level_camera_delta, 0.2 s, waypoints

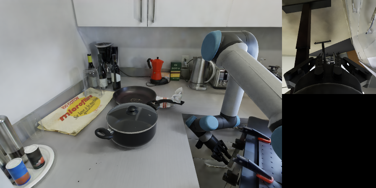R 495 678 529, 67 58 -47, 65 -14 75, 37. Camera 921, 0 45 90, 100 0 0

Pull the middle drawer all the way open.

R507520505501497496500
